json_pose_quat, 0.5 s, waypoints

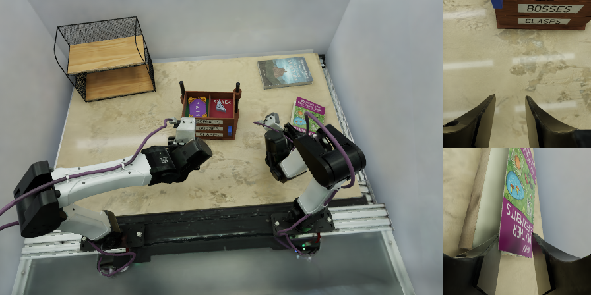R 304 -347 58, 79 -54 -29, -11 -59 80, 38. L 216 54 135, 75 -5 -66, -9 -100 -2, 38. Camera -166 -35 902, 47 -3 -88, -8 -100 -1
{"right": {"position": [0.304, -0.347, 0.058], "rotation": [0.427, 0.789, 0.157, 0.414], "gripper": 0.038}, "left": {"position": [0.216, 0.054, 0.135], "rotation": [0.008, 0.910, -0.045, 0.412], "gripper": 0.038}}

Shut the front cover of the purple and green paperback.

{"right": {"position": [0.311, -0.337, 0.059], "rotation": [0.451, 0.778, 0.179, 0.399]}}
